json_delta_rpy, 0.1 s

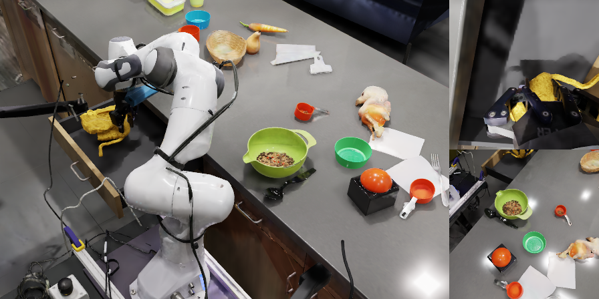R 208 643 -50, -13 -7 -99, -95 -29 15, 47. Camera -421 -673 1138, 47 56 -68, 77 -64 0

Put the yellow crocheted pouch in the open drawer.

{"arm": {"position": {"x": -0.5, "y": 0.3, "z": -7.1}, "rotation": {"roll": 0.0, "pitch": -0.2, "yaw": -0.2}, "grip": 0.08}}
